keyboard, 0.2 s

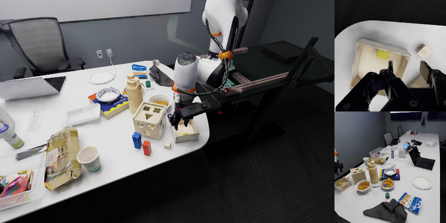R 70 599 534, 0 100 -4, -89 -2 -45, 50. Camera 732, 0 68 73, 100 0 0

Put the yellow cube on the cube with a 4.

> d12 f21 w6 e6
